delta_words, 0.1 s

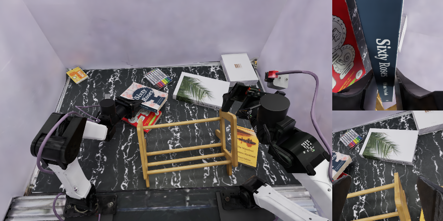R 231 495 378, 0 24 97, 97 24 -6, 93. L -137 736 536, 43 32 85, 14 -95 28, 22. Camera 830, -1 83 56, 100 2 0

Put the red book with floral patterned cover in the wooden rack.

R right 0 L right 10 up 10 away 4 tipleft 2 close 10
